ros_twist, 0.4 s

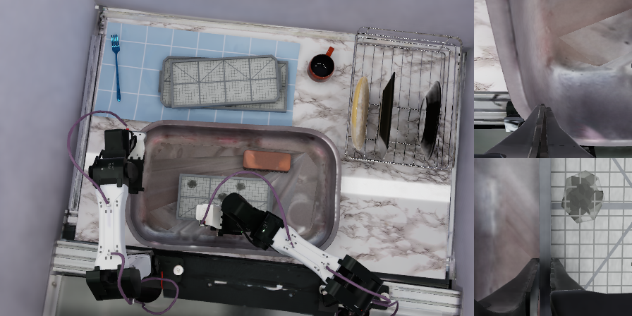R 159 109 70, -6 70 -71, 100 7 -2, 7. L 220 346 169, 8 0 -100, 6 -100 1, 0. Camera 148 55 1505, 14 2 -99, 13 -99 0

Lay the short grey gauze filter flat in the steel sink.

right_twist: {linear: {x: 0.001, y: 0.006, z: -0.030}, angular: {x: 0.00, y: -0.01, z: -0.01}}
right_gripper: {position: 0.000}
left_twist: {linear: {x: 0.000, y: 0.000, z: 0.000}, angular: {x: 0.00, y: 0.00, z: 0.00}}
left_gripper: {position: 0.000}
